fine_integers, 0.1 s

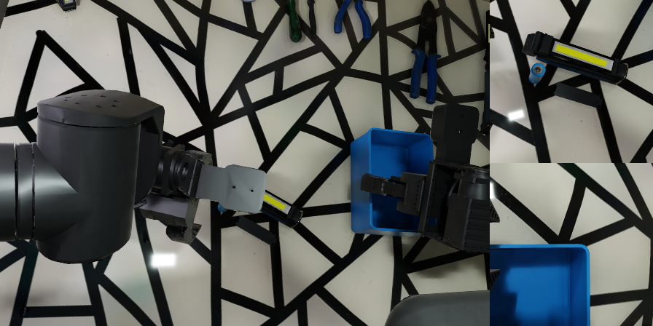R 288 -201 126, 30 -3 -95, -10 -99 0, 42. L 262 112 148, 6 -31 -95, -96 24 -14, 70. Camera 150 204 853, 23 -22 -95, -5 -97 22
28832,-20097,12618,30845,-1617,4837,4187,26238,11237,14811,17967,-23600,4346,6975

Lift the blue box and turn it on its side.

28835,-20101,12622,30843,-1614,4846,4236,27475,14211,15624,18376,-22432,4243,6996
